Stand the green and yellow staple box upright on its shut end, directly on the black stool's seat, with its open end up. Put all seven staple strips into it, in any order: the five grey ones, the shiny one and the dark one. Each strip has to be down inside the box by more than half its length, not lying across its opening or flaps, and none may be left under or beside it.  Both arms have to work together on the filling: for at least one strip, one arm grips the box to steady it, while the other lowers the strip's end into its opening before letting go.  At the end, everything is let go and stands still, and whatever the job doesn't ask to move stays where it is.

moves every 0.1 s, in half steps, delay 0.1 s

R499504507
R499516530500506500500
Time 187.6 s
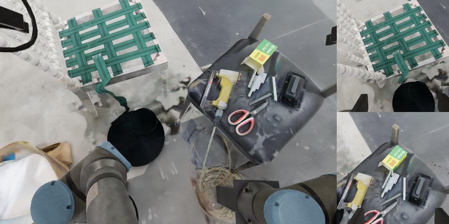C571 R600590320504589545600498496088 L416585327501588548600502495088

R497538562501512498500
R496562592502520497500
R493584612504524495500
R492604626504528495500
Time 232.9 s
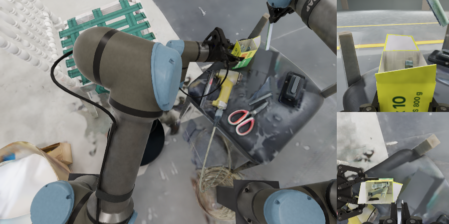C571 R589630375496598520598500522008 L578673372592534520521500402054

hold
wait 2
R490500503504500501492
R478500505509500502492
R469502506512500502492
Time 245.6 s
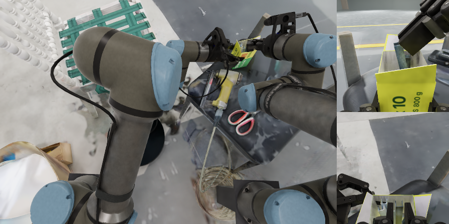C571 R581656373484572568598501522024 L578673372592534520521500402054

R501490498
R501480496
R501472493496500499500
R501472493494500498500
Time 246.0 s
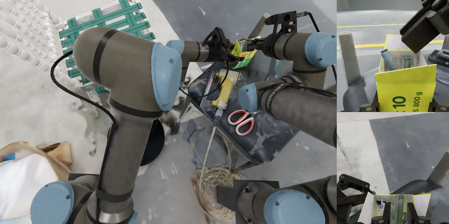C571 R582654372485572568598500522024 L578673372592534520521500402054

R501470496487500497540 L500500500500500500522
R501470496484500498540 L500500500500500500522
R501468496481500495540 L491494498500500500534
R501472493481500495540 L484486498500500500529
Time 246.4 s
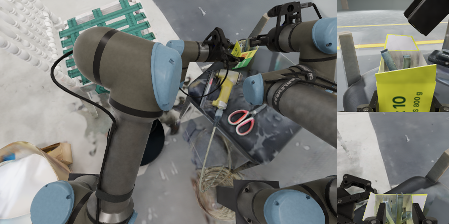C571 R582649371486579560598500522051 L578673372592534520521500402071

R501470493481500495537 L478480495500500500516
R501470493480500497524 L480478497
R502470494481500495511 L480480497
R502472494481500495500 L480480497
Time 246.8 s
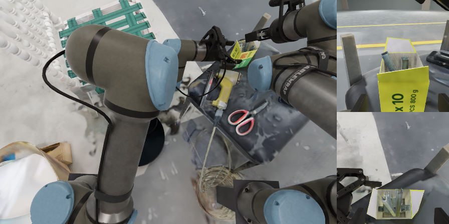C571 R582644369489586550598500522087 L574670371592535520521500402088

R502472494481500495500 L478480495
R501470493480500497500 L478478495
R499470494480500497500 L478478498
R501470493481500495500 L480478497
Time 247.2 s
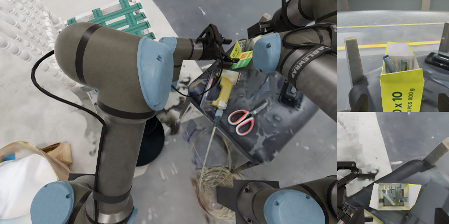C571 R582639368491592538598500522087 L571666370592535520521500402088

R501480496488500496500 L487486497
R501492498494500498500 L493494499
hold
hold
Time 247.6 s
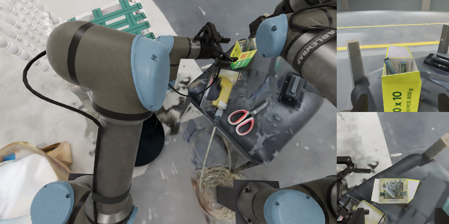C571 R583636367493594533598500522087 L569665370592534520521500402088

hold
hold
hold
hold
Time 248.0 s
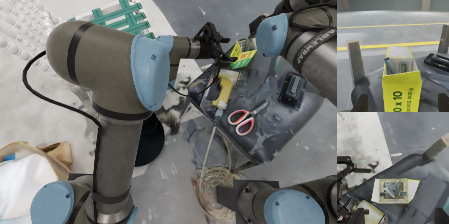C571 R583636367493594533598500522087 L569665370592534520521500402088

hold
hold
hold
hold
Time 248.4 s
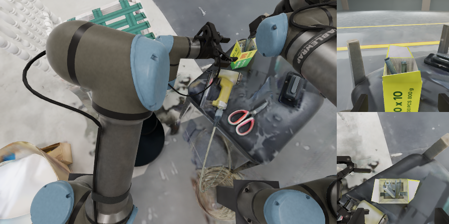C571 R583636367493594533598500522087 L569665370592534520521500402088

hold
hold
hold
hold
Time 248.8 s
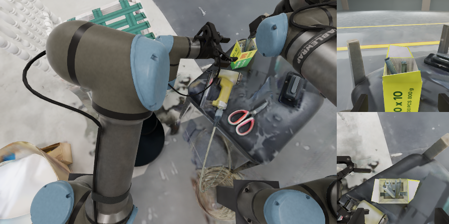C571 R583636367493594533598500522087 L569665370592534520521500402088

done
